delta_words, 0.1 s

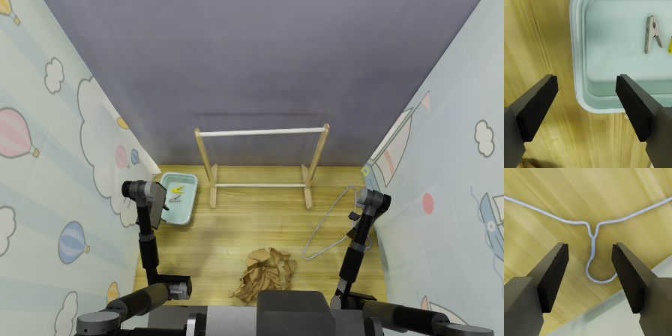R 391 1213 336, -3 100 -1, 66 2 75, 31. L -351 1172 384, 12 99 4, 12 -6 99, 42. Camera 1307, -1 89 45, 100 1 0

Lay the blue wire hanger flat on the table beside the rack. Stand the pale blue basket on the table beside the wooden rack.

done
